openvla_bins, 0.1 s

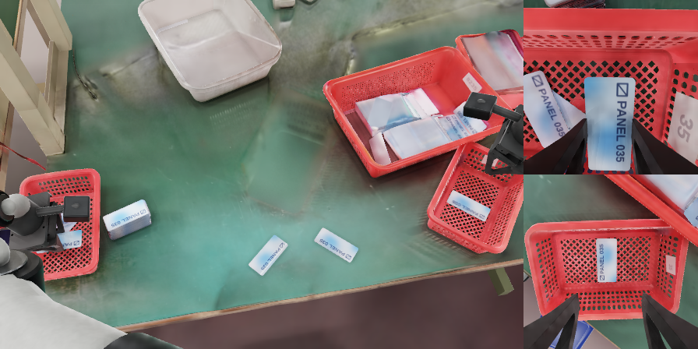R 425 -28 824, -12 44 89, 55 -72 42, 51. L -386 123 862, 17 49 86, 17 84 -51, 34. Camera 850, 0 -52 -85

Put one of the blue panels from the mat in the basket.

128 128 128 128 128 128 145 128 130 132 128 128 128 0
